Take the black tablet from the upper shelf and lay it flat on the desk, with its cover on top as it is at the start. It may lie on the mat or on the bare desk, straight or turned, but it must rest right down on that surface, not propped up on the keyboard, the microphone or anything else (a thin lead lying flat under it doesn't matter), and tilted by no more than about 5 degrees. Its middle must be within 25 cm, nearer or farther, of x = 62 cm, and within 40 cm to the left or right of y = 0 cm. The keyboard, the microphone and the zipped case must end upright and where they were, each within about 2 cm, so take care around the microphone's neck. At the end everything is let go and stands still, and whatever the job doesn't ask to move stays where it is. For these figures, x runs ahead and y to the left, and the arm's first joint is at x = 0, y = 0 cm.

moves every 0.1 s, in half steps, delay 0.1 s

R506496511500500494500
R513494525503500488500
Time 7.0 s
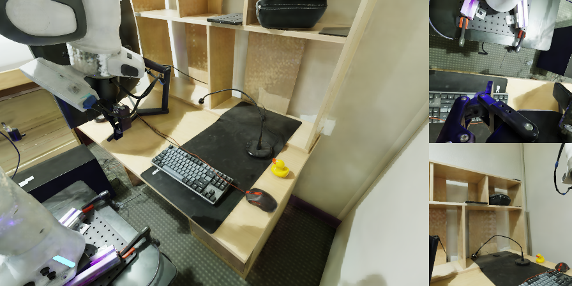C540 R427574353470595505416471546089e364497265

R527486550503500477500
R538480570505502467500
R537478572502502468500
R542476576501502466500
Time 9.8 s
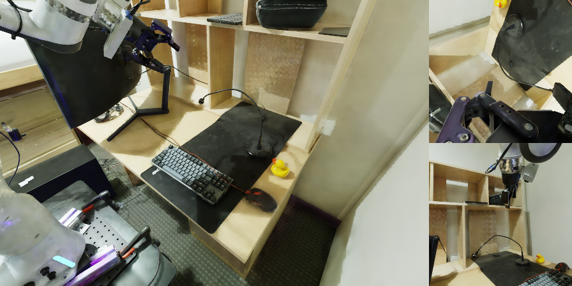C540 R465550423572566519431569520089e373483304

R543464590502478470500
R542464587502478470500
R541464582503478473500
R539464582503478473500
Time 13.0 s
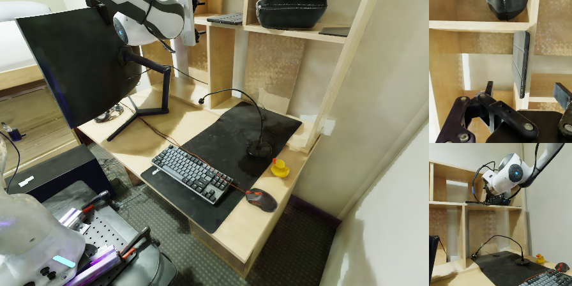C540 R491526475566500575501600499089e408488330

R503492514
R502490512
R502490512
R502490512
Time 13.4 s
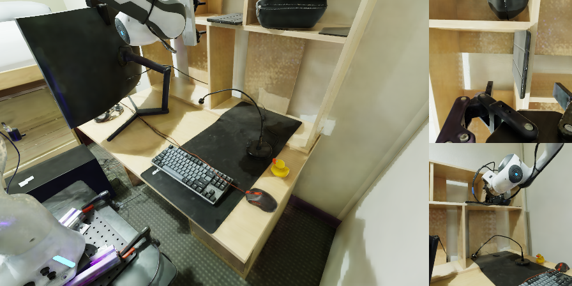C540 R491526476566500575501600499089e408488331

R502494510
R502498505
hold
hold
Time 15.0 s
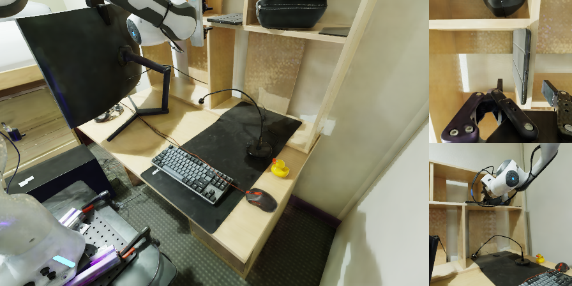C540 R497528483564500577498600501061e416493336

R537522566497500497486
R540518569495500496485
R544514571495500496489
R544508566495500496489
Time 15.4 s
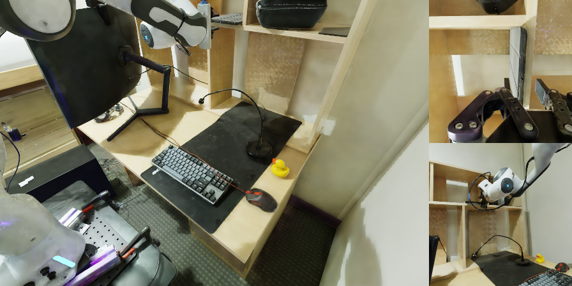C540 R503532491564500577499600501039e424500342

R543506564
R532506553
R523506542
R511504531
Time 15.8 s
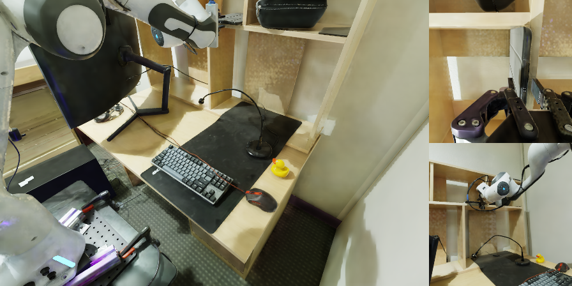C540 R509532497563500577499600501033e429507348

R505502524
R499500517497500497468
R498500514497502497468
R497500512497502497471
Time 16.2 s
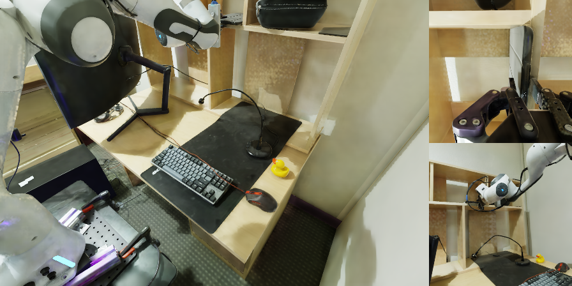C540 R510533499563500577499600501024e431510350

R496502509497502497481
R496498509497502497486
R495498507497500497486
R492492503499500497486
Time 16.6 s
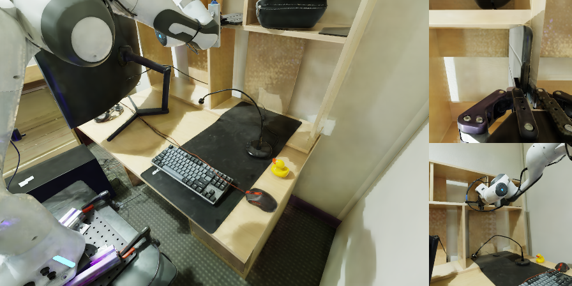C540 R510533499563500577499600500014e430510350

R487488499
R477470488
R466452477
R461440468499498497490
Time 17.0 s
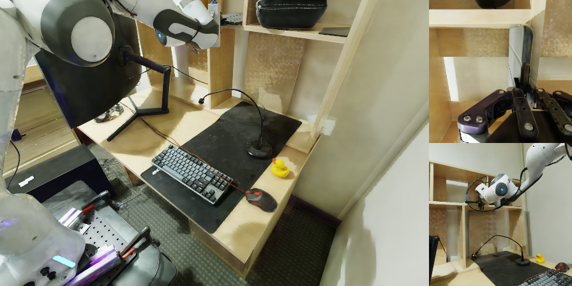C540 R510533500563501577499600500014e430509350

R460430461
R468438463
R480450465
R489458469502504494490e483468469
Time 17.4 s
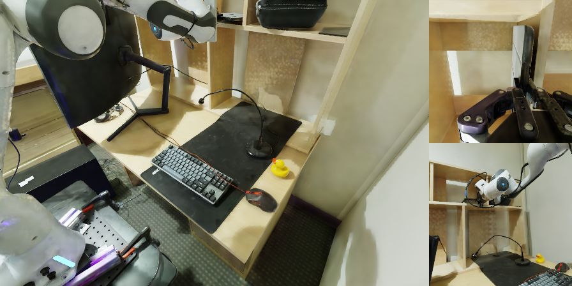C540 R505529499561503579498600498014e428507348

R496460472502504494490
R498460473504504495490
R497460477505504493490
R495462481505504493490
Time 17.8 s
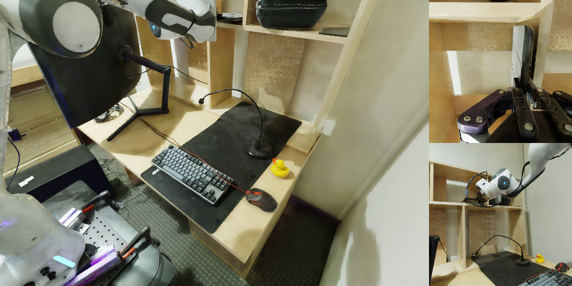C540 R505529497561503579497600498014e428505347

R493464486505504493490
R492474492502502494490
R496486498
hold
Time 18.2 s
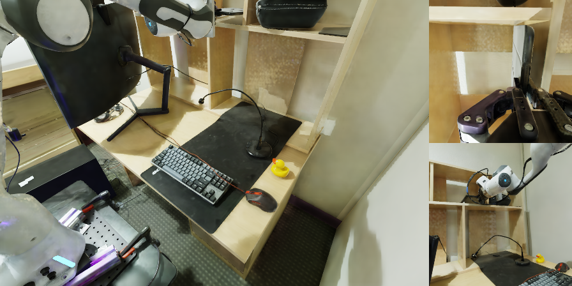C540 R504524495562501579500600499014e426503344

R506504502
R507506503
R505504504
R504502506
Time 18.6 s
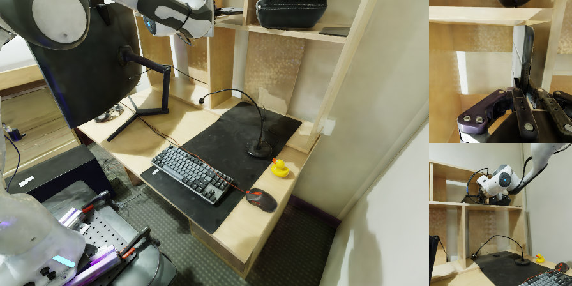C540 R504524494562500578501600499014e426502344

R504502506
R504502506
R504502506
R502500505
R502498505
R502496505
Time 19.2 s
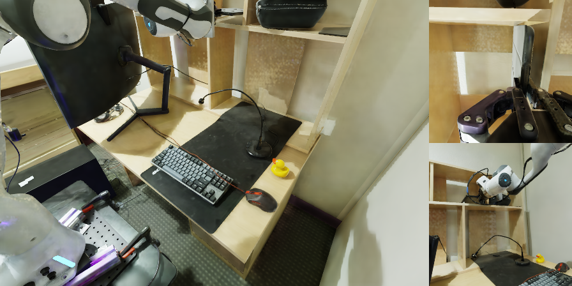C540 R504524494562501578500600499014e426502344

R502496505
R502496505
R500496504
R500498504
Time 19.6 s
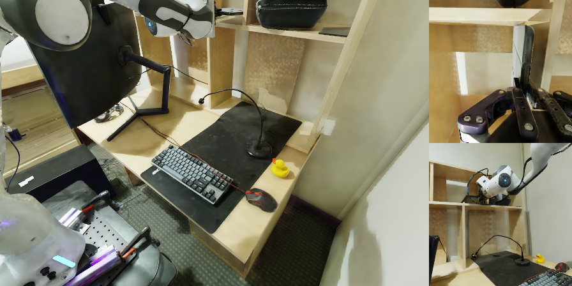C540 R505524494562500578500600499014e426502344

hold
hold
hold
hold
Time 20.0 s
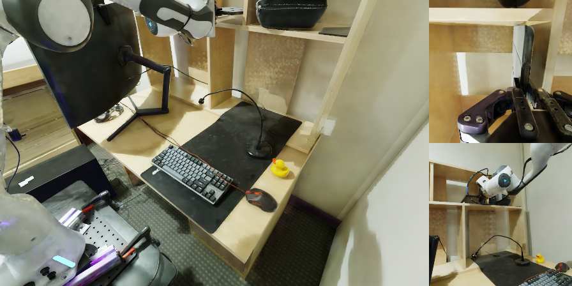C540 R505524495562500578500600500014e426503344

hold
R487500490
R479500478
R458500456
R438500435
R442498432
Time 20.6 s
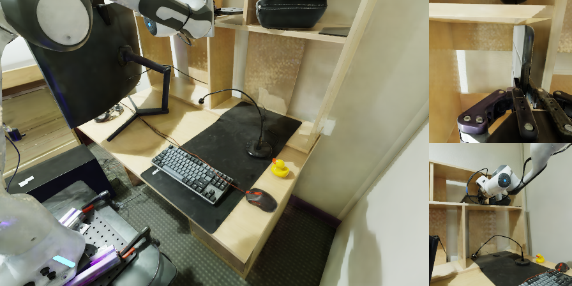C540 R503524495561500579501600499014e425502344

R435496416
R430496408
R437500408504506502490
R430502403502506501490
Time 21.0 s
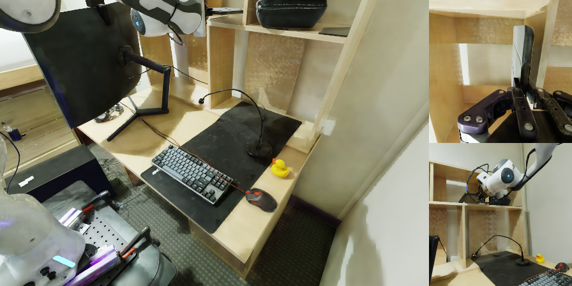C540 R494523489560501580500600499014e419495338

R426504402502506501490
R427506400503506499490
R424504397504508500490
R423504394504508500490
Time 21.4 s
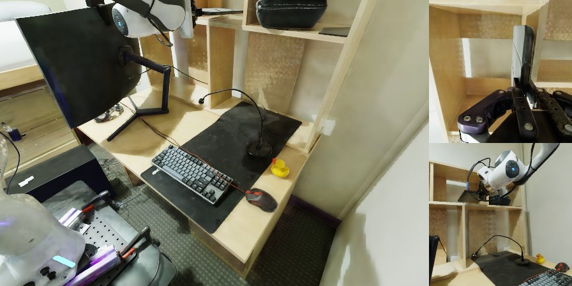C540 R484523482560501580500600498014e409489332

R422504391504508500490
R423506389504508500490
R424506388504510500490
R426506387504510500490
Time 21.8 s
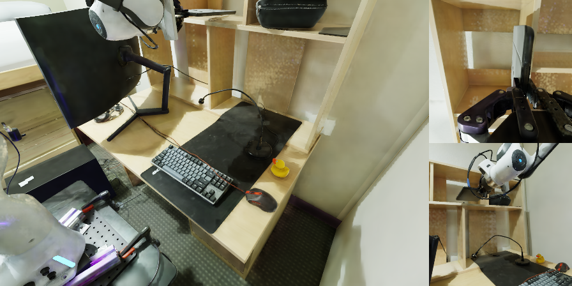C540 R471523474559502581500600498014e396484325

R451506406504512500490
R454518409504512502490
R453532411505510504490
R450542412505510504490
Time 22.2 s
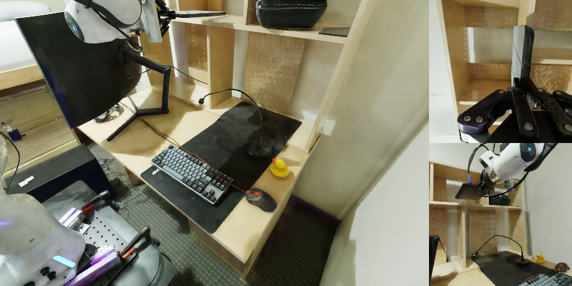C540 R460523466559502581501600497014e384482318

R451560416502510505490
R455570420503510503490
R462578425502510505490
R479562432503510503490
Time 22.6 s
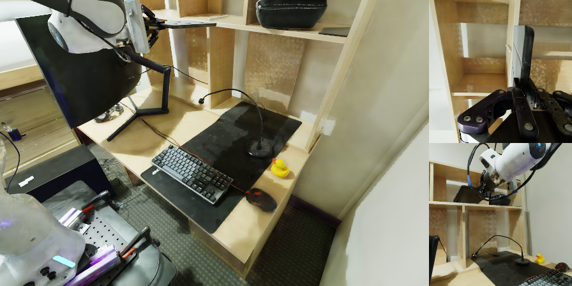C540 R450532461558505581499600494014e377482314

R483562437503510503490
R483564438503510503490e469504470
R476572438503510503490e471504471
R482562440503510503490
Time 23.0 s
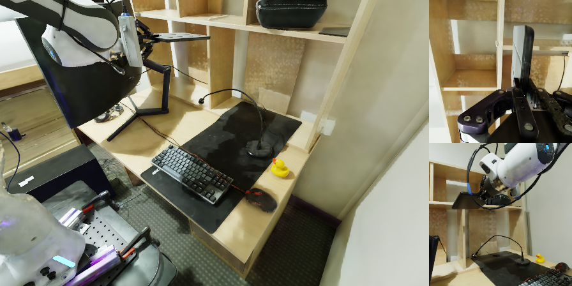C540 R444542457557508581497600492014e375483312

R484566439501510503490
R486566435501510503490
R481574436500510504490
R488560441501510503490
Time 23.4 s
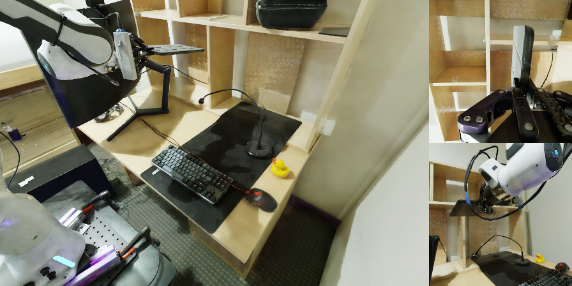C540 R438552454557512582495599489014e374483311

R484564441501510503490
R484568441501510503490
R478576439501510503490
R486566444501508503490
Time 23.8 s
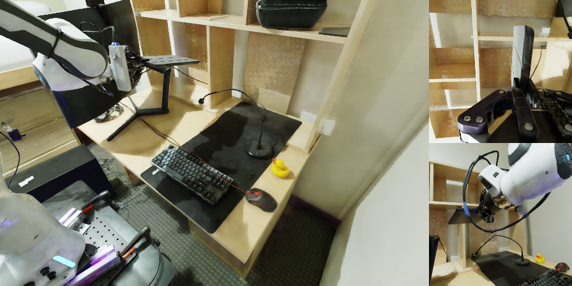C540 R432562451556515581493599487014e373483311

R488570445501508503490
R490574446500510504490
R486584444500510504490
R493570449500510504490
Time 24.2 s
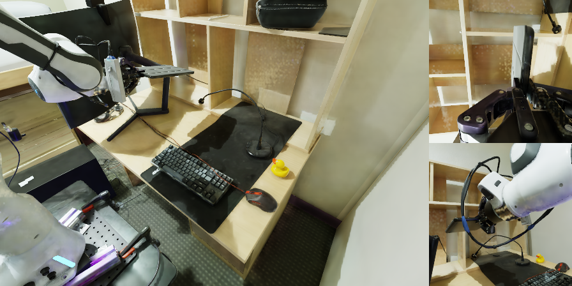C540 R426572448555518581492598484014e374483312

R497576451501510503490
R502582453501510503490
R502592453501510503490
R504604454499510502490
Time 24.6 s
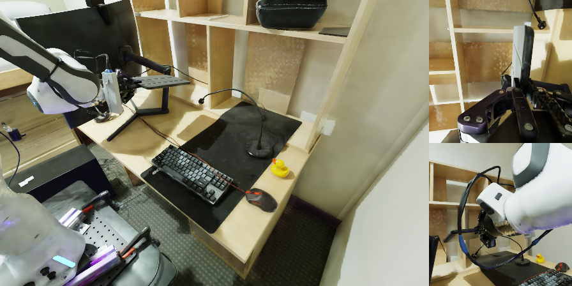C540 R421582446555520581490598483014e377483317

R507610457498510504490
R513590460499510502490
R514592462499508502490
R514594462498508499490
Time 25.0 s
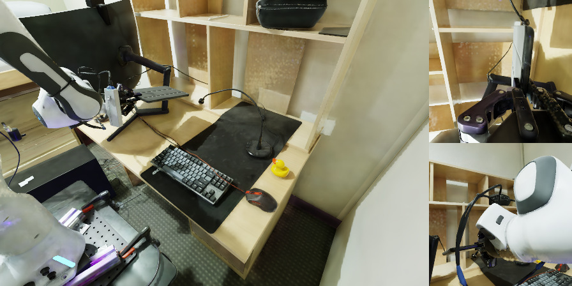C540 R418595445555522580487598482014e387484326

R513572464499506497490
R508580464
R506584466497502497490
R508566466498502495490e538526549
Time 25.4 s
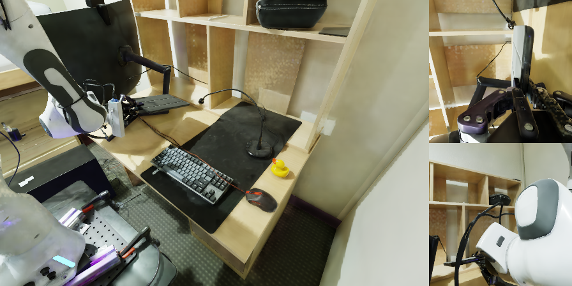C540 R418606444556523580485597483014e397488335

R508576466495502496490e541534558
R505582467495502496490
R505566472
R505574474
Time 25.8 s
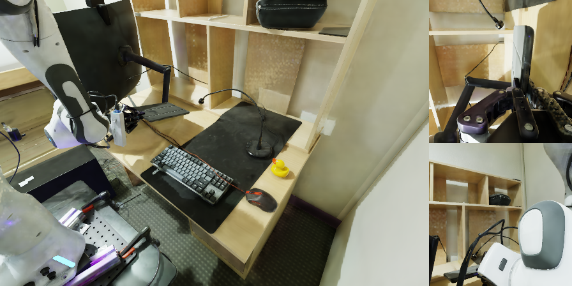C540 R417617443556524579485597481014e404493344

R506576474
R506574474497502497490
R506558474
R506548474e509532536
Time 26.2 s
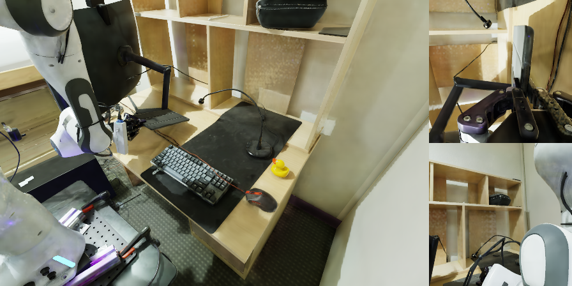C540 R416628442556525579484597481014e410501353

R508536475499502493490e498524530
R506528474499502493490
R505522474500500494490
R507518473
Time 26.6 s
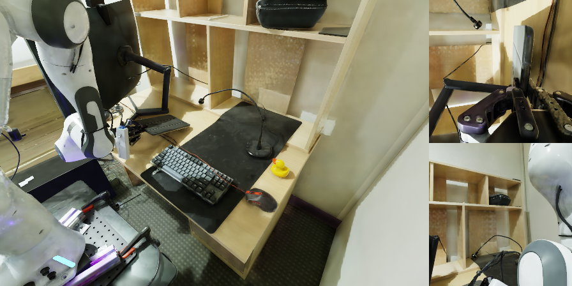C540 R416635443557527578483596479014e413506359

R510516472
R511510470
R510510472e484500508
R508510471e479500509
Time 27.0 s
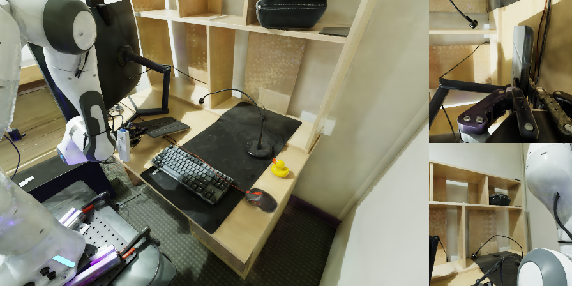C540 R416638443557526578484596479014e413509361

R506508470
R505506467
R508504466
R508504464
